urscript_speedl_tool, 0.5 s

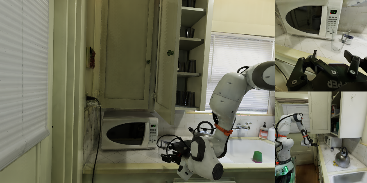R 215 436 835, -41 26 87, 90 -1 43, 88. Camera 540, 0 5 100, 100 -6 0

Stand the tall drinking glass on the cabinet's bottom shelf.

speedl(in_tool([0.015, 0.100, 0.134, -0.35, -0.01, 0.10]), a=5)
rq_move(0)
